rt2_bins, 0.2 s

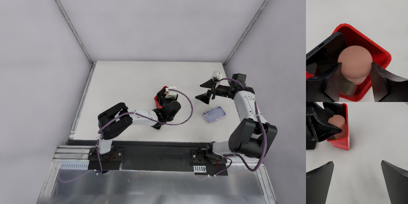R 330 -244 204, 43 86 -28, 90 -44 0, 89. L 340 -64 126, 98 -5 -18, -5 -100 -1, 46. Camera -114 16 848, 49 2 -87, 2 -100 -1

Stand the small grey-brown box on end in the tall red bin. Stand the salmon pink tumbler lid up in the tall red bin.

0 128 128 128 128 128 128 1 128 128 128 128 128 128 253
